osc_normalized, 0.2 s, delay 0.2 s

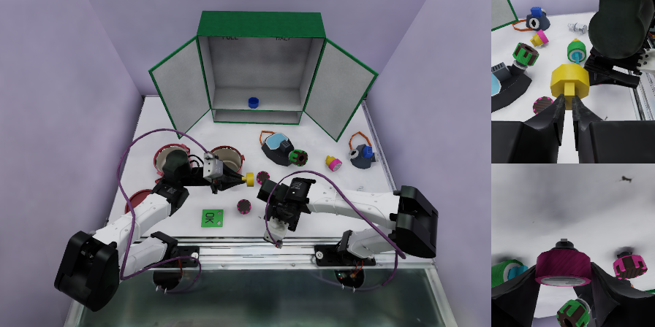R 159 -100 70, 11 3 -99, 39 92 7, 52. L 198 52 209, 3 -100 -4, -99 -3 -10, 9. Camera -107 37 850, 49 0 -87, -1 -100 0

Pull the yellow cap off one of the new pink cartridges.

[0.004, -0.005, -0.090, -0.007, 0.004, 0.003, 0.73, 0.000, 0.000, 0.000, 0.000, 0.000, 0.000, 1.00]
